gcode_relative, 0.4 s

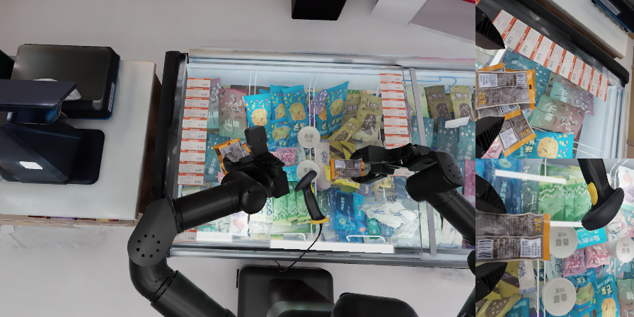R 484 -146 22, -1 43 -90, 100 1 -1, 66. L 489 260 124, 44 43 -79, 44 -87 -23, 86. Camera 237 247 1078, 24 1 -97, 4 -100 0

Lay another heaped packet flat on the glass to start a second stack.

T1 G91 G1 X0.4 Y-4.9 Z22.1 A0.0 B-0.1 C0.3 S86.0
T2 G91 G1 X12.7 Y11.5 Z-50.9 A-12.2 B-6.2 C1.8 S86.3
